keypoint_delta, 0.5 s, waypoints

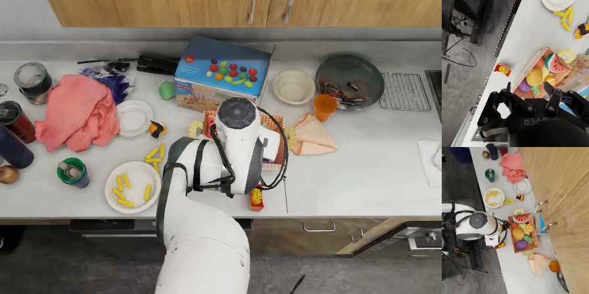R 55 866 406, 8 98 19, -50 -12 86, 88. Camera 1073, 0 89 46, 100 0 0

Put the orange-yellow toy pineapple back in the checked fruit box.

done
